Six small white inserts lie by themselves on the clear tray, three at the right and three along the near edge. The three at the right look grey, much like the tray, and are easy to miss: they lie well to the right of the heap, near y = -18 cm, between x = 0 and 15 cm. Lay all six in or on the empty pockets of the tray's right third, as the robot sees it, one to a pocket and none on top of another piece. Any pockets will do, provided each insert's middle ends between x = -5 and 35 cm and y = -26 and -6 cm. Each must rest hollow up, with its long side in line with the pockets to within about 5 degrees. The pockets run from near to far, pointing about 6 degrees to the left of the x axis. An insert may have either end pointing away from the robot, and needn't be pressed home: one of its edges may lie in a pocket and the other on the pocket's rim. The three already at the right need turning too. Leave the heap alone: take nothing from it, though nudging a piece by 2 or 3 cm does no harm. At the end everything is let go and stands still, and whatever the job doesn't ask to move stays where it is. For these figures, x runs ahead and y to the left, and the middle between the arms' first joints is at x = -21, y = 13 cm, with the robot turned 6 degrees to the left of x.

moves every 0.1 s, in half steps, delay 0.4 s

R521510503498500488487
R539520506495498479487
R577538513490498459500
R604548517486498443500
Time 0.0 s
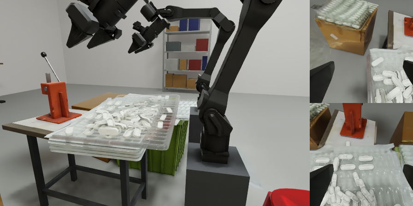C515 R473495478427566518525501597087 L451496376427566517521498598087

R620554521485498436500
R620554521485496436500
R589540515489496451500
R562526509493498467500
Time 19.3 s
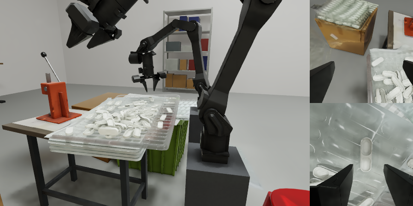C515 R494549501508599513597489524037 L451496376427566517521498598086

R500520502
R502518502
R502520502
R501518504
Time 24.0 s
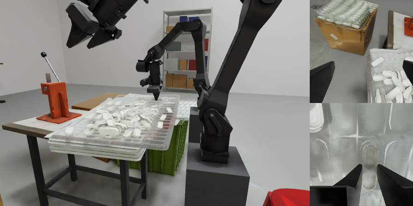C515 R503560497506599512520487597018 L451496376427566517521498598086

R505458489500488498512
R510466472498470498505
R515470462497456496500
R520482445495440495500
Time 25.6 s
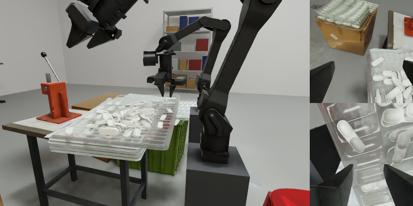C515 R518548463505600508411501545037 L451496376427566517521498598086

R501500496
hold
hold
hold
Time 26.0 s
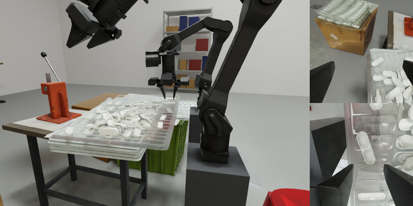C515 R520549457505600508403503522037 L451496376427566517521498598086

hold
R500510500500488500500
R500524498498476500500
R500520498498480500500
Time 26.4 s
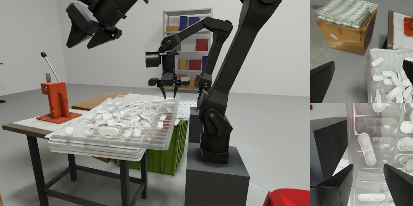C515 R520549457506600508402504521037 L451496376427566517521498598086

R500520498500480498500
R498524498500474498500
R500520500500480498500
R498520498498480500500
R500524498500478498500
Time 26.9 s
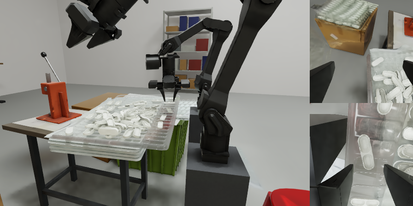C515 R520552457504600508401504510037 L451496376427566517521498598086

R500520498500480498500
R500516500500492500500
R500518500
R502520502
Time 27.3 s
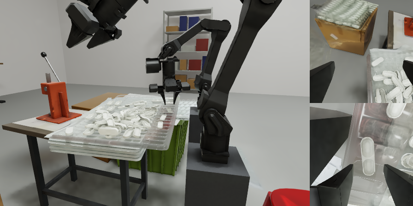C515 R520556457505600507400505495037 L451496376427566517521498598086

R500518502
R500516502
R500510500500498500476
R500504500500500500476
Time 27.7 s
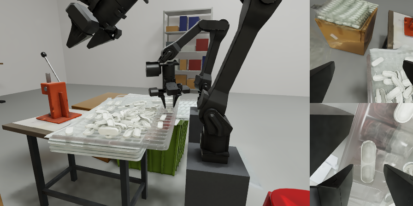C515 R520560457505600507401505488037 L451496376427566517521498598086

R500500500500500500488
hold
hold
hold
